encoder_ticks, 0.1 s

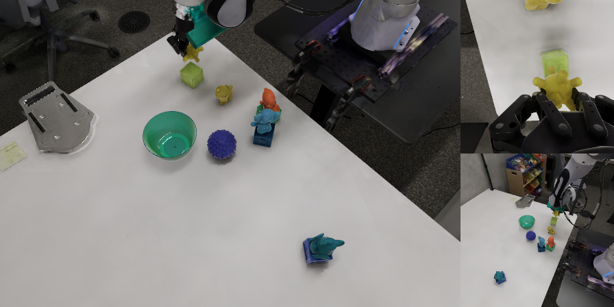R joints -23 35 -15 -129 4 168 54, 422 -364 122, 2 -16 -99, 100 -3 2, 42. Camera 805 234 826, -30 -33 -90, -73 69 -1
1787,2442,1882,582,2099,3964,2658,42

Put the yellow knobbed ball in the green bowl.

1787,2445,1881,588,2099,3962,2659,2
